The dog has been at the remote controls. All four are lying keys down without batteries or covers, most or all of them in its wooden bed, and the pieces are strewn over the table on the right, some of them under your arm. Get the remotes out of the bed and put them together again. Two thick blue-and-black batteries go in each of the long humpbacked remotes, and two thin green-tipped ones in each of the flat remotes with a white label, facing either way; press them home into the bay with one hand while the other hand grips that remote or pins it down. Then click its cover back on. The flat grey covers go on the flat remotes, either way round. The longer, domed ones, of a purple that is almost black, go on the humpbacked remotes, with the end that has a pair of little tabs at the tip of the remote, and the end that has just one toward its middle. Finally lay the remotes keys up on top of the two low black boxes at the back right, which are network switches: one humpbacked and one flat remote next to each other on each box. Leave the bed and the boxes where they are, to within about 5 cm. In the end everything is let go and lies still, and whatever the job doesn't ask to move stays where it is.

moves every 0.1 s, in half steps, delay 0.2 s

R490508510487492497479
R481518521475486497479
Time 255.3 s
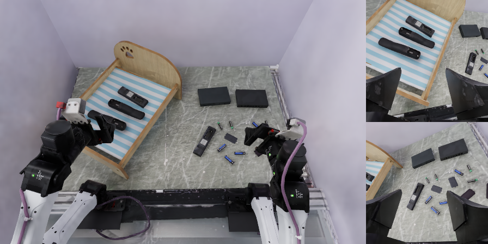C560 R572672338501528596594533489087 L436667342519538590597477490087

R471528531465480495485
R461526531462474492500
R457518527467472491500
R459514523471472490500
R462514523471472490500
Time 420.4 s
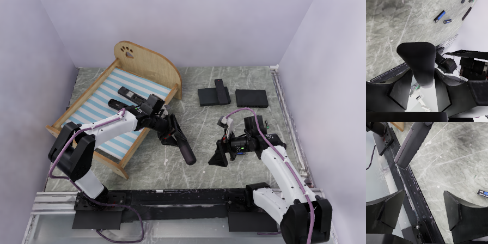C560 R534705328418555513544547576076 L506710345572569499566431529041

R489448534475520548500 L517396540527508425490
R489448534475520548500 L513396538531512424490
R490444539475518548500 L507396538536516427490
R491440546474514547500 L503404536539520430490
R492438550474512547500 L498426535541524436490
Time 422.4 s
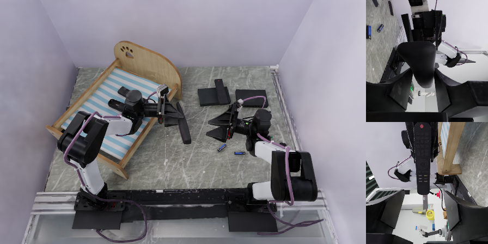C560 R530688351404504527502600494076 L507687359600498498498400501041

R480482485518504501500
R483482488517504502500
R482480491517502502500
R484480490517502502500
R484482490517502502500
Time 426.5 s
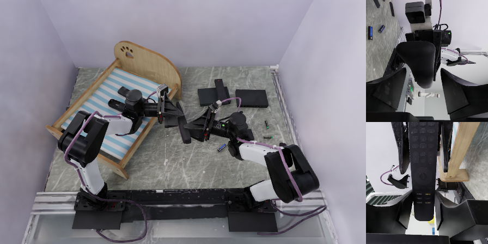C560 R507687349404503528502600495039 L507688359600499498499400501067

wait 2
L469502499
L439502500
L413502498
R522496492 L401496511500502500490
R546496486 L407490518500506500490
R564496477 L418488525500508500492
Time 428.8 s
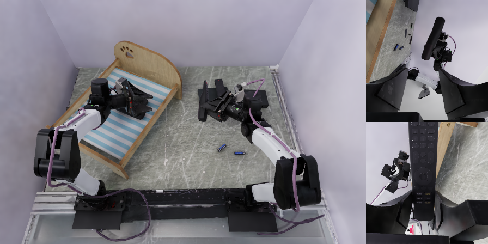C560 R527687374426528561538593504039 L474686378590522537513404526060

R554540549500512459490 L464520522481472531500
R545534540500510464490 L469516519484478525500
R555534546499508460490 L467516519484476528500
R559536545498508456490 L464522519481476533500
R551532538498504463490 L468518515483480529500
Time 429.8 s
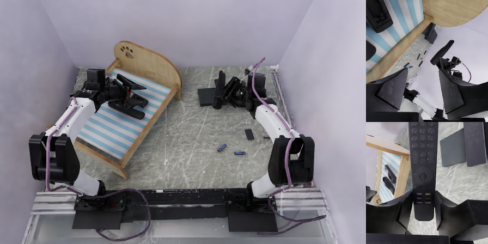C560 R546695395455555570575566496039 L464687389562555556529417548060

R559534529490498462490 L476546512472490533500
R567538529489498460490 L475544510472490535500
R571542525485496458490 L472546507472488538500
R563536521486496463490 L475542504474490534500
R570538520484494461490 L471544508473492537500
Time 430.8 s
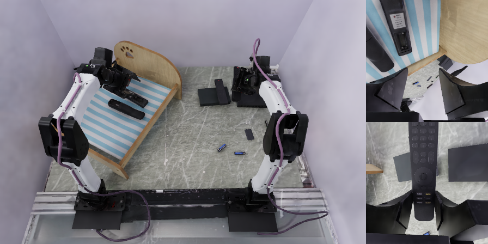C560 R569704410484576563596527491039 L454691401527582551543442569060

R573544508477488465490 L468546498467498539500
R575550501474488464490 L464548493464498539500
R571548499474488467490 L465544495466498538500
R551558493480490478490 L461550493463500540500
R529564482484492487490 L457552488460500543500
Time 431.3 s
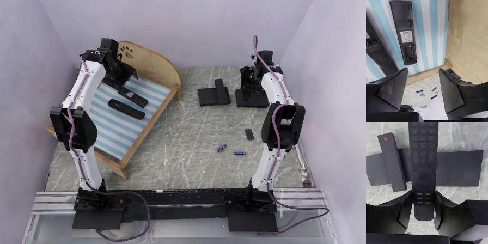C560 R582710416497583555600507494039 L450693407510590543548458577060

R511556478489494493490 L462548484462502539500
R503548482492496496490 L470558473463502530500
R502542486493498498490 L479562455464504522500
R501532492 L485556456470504517500
R502532490 L490548465476504512500
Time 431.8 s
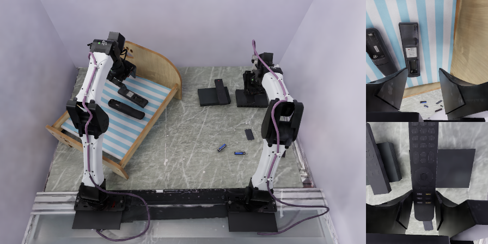C560 R587716415502587550600500496039 L445698412493595532551476582060

R502536486493498498490 L493548469478506510500
R502538486493498498490 L495552471478506510500
R502538486493498498490 L496552473478506510500
R502538486493498498490 L494558474476506509500
R502536486493498498490 L496554475476506509500
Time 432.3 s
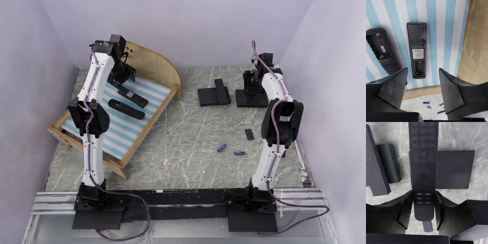C560 R587717416502586551600500496039 L444700410491596527552481583060

R502534486493498498490 L497548474479506509500
R502532486493498498490 L497542474481504508500
R502532486493498498490 L496532475483504508500
R500528487493498501490 L496530475483504508500
R501518492 L496530475483504508500
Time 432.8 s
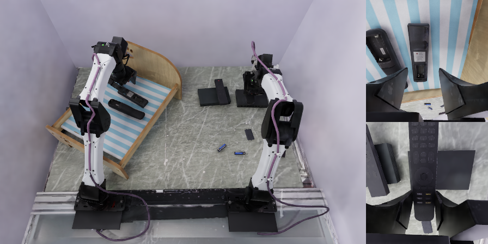C560 R587718415502586550600499497039 L444704409490597524552484584060

R500508497 L497528477485504507500
L498524481487504506500
L497516487491502502500
L498506494
hold
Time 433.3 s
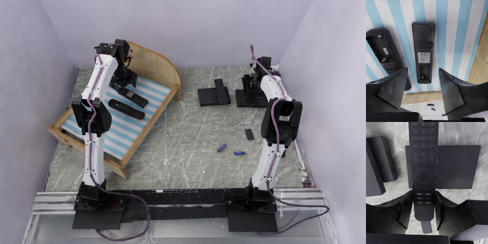C560 R587721414502588548600499497039 L443707407488597519554491584060

L498494501
L500492503
L500492503
L500492503
L500492503
L500492503
L500492503
L500492503
R502510499 L509504511503502500500
R506522498500496500490 L517516517
R506530498 L515530516498502501500
R506530501 L513546513493502501500
R505526503 L511556507487502503500
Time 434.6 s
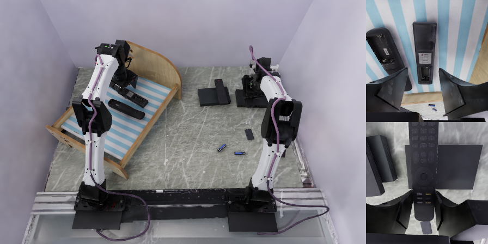C560 R587723413502588548600499498039 L443708407488598518554491583060

R502526506 L508552504485502504500
R501524504 L508536501488502502500
R501520504 L506524495491502502500
R501516504 L505516491494502502500
R501512504 L506510495
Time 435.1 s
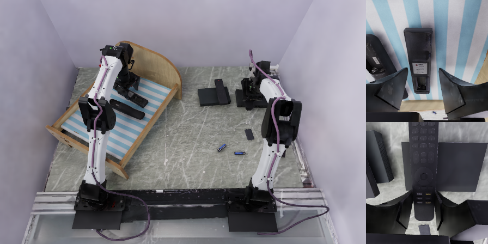C560 R588727413502588548600499499039 L444715409487598514555496584060

R501510502 L506510495
R501512502 L506510495
R500512500500500500517 L506510495497502500460
R502510499500500500517 L505508496497502500460
R502506499500500500516 L504502502500500500460
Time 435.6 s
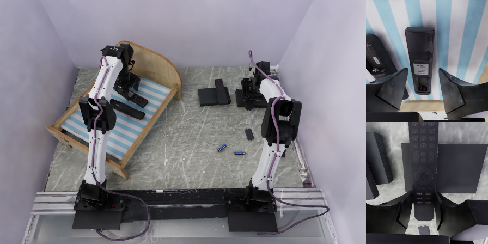C560 R588727414502587549600499499039 L444716408487598512555497584055

R502504499 L504498502502500499460
R502504496 L504498505502500499460
R501504494 L504498505502500499460
R499504496 L503498503
R499496496 L503482503506500498490
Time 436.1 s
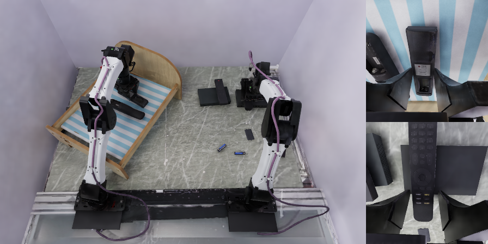C560 R588728414502587550600498499055 L444716408486599511555499583041

R499492496 L500470500509500498490
R499486496 L500460500512500498490
R499482496 L499450498513500497490
R499480496 L499440498516500497490
R499476498 L498440501516500497490
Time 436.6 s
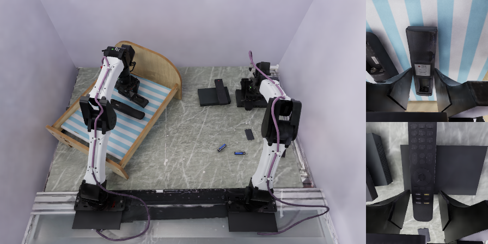C560 R588728414502587549600498499055 L445716408487598512555498583041

R498472501 L497442500515500496490
R500470503 L497448500513500497490
R499466506 L497450500513500497490
R501464507 L497448500513500497490
R500462510 L497452500513500497490
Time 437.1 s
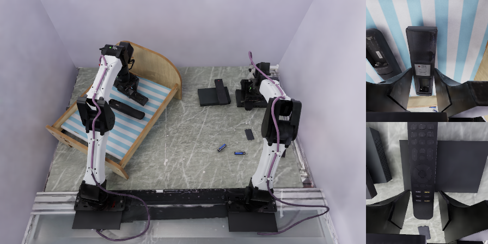C560 R588728412501588547600499499055 L445712408487598516555494583041

R500464510 L497456500512500498490
R500466510 L497462500509500498490
R500468510 L497466500509500498490
R500468510 L497468500509500498490
R499470508 L497468500509500498490
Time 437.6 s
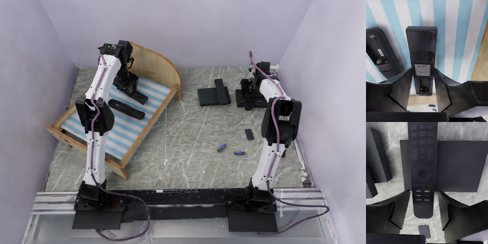C560 R588728412501588547600499499055 L445709408488598518555492583041

R500480503 L499470498507500499490
R499488498 L497478500
R499490498 L498490501
R500488500
R500488503 L498504501
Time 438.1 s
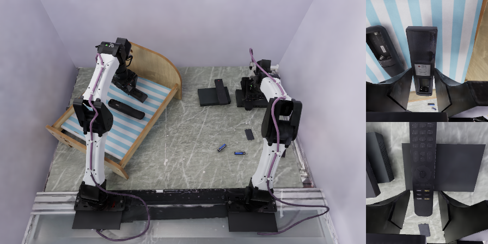C560 R588725413502588548600499499055 L445705408488597521555489582041

R501488504 L498504501
R501488504 L498504501
R503488503 L498504501
R500490503 L498504501
R501494502 L497506500
L499508498
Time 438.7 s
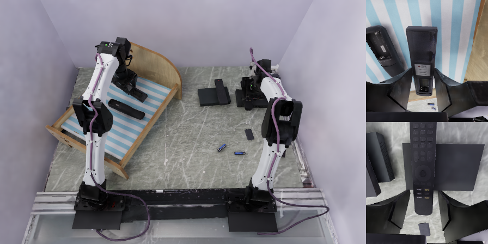C560 R588724413502588548600499499055 L445704408489597522555488582041

L497512497
R500504500 L497512497
R500504500 L499510498
R500504500 L499510498
R500504500 L499510498
R500504500 L499510498
L500510500
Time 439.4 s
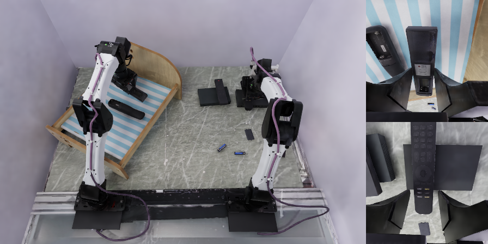C560 R588723413502587549600499499055 L445704408489597522555488582041

L500510500
R500468500 L532478492507504497490
R498434501 L566448483516506495490
R509434485495494497482 L591434476519510492490
R515454465488490494482 L605412474526510487490
R521484437478484492486 L601404473527508486490
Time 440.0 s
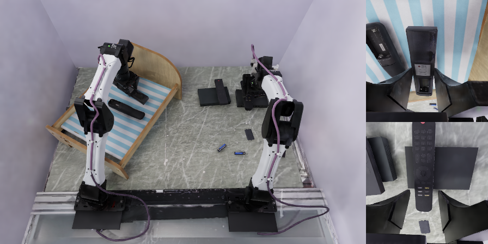C560 R588721414502587549600499499055 L446706407488597519557491582041

R518502442478486492500 L563418483523500487490
R519506444478484492500 L561436480517500489490
R516506443481482492500 L566448473511500488490
R520504438480480491500 L580448466510504490490
R516504446484484493500 L569448470510502490490
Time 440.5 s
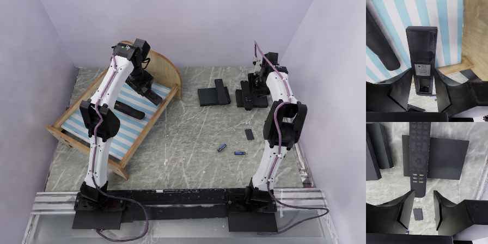C560 R591714409502590544600494507037 L464699401493596527564484575041

R515514439479482493500 L571450466510502490490
R514526432475480494500 L567468462507502489490
R517534422472478494500 L573476454505502491490
R512532432473484496500 L558474461505502491490
R510528430476482496500 L567462462510502490490
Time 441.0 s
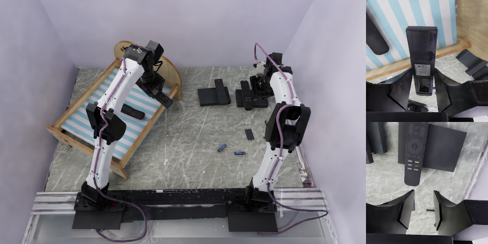C560 R595712403503592539598490517037 L477696395496596528568482571041

R509526431476480496500 L567456462511502488490
R511530422473478496500 L572460452507502489490
R509526434478482498500 L557460462507500489490
R505524449481466492500 L556466455505502491490
R500520464484450487500 L555476453504502492490
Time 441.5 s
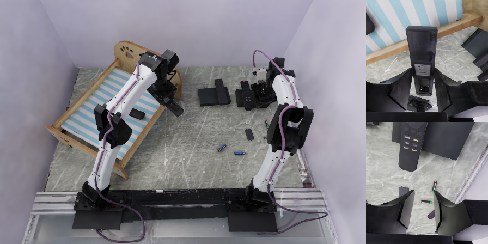C560 R597714395502595532596489527037 L488699388497597526571484568041

R496518470486434483500 L562484443502502493490
R499518470487446484500 L549484453502500493490
R495518471487440484500 L553486447502502493490
R493518475489434480500 L551488449502502493490
R491518479491424479500 L556494442501502494490
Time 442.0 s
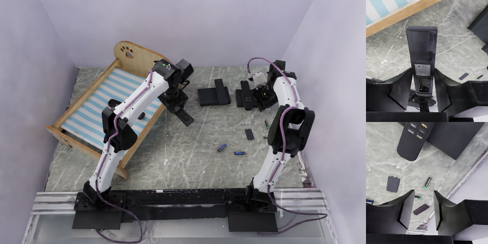C560 R600715391502596528584483552037 L501701377498597524576486564041

R491518482492440483500 L545484456504500492490
R493516488493438482500 L549488453504500492490
R495516491493434482500 L547500450501500494490
R496520488492426478500 L550506441500502497490
R493518488492440483500 L542498453
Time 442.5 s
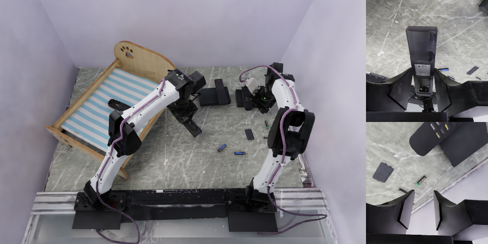C560 R599715390502596528559477578037 L509705367497598521579489560041

R498526466487450487500 L541508449499500498490
R503532446481460492500 L538520449498500501490
R507542423474462493500 L540534442495500504490
R507536433476472496500 L532532454495500504490
R508542424473474499500 L534542450495500504490
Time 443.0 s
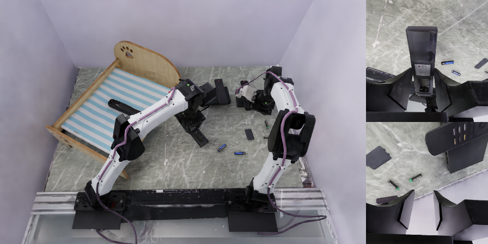C560 R600716388501597526529475592037 L516708357497598519582492557041

R508546417470474501500 L534548450497500505490
R506554403466470502500 L535554441497500505490
R501546415470474501500 L532540454
R498550414470474504500 L529550456498500501490
R495554411470472504500 L526558462
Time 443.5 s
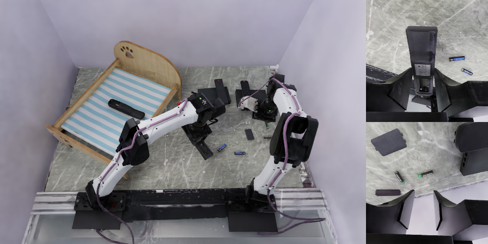C560 R602720379500598518514482597037 L522716346493598516585498553041

R497564400467468506500 L526572459500498497490
R498554414469474507500 L523550471
R494558438477482506500 L526540482504498492490
R492564458483490504500 L523538497504496489490
R487562462483494504500 L513542503504494492490
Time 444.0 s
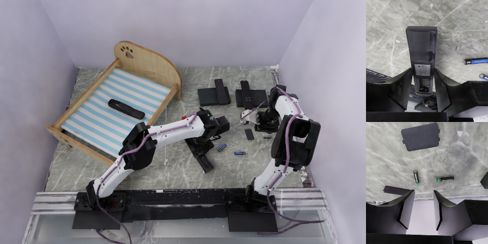C560 R604726368498600508500492600037 L524729338489598514586502550041

R491550466485496504500 L508540504502494493490
R492540471485498504500 L514524504504494492490
R492538468485498504500 L515516506504494492490
R490538465483498504500 L511512504502494493490
R490538462483498504500 L507510502502494496490
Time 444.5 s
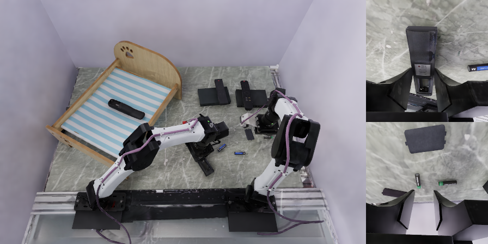C560 R604729367498600507497492600037 L525737338490598515587501550041

R491534466483498504500 L503508500500494497490
R496524475487500503500 L503504500
R496512485491500502500
R497502490
R498500491 L500498500500494500532
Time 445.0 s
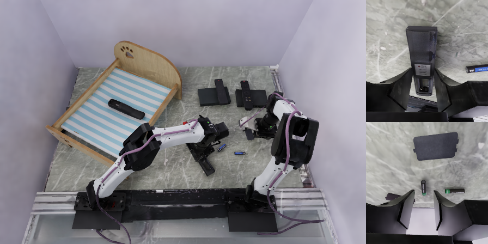C560 R603734364497600502496498600037 L526738338493598516587498550041

R499498493 L499494498500496500532
R499498496 L488490517485498491531
L478486536472498484500
L471488547460500476500
L468488556457502473500
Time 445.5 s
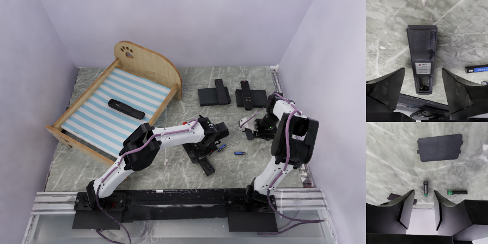C560 R603734363496600500496500600037 L526738338493599514586498552072

L479488538464506475500
L493490516468510477500
L501496502471512477500
L506500498474512480500
L504498505477508480500
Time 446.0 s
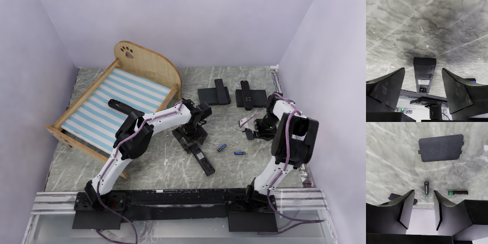C560 R603734363496600500496500600037 L518738350503600497582499557072

L500496516481506482500
L501490517483504483500
L507486512487504484500
L511490504490504488500
L512496498492504491500
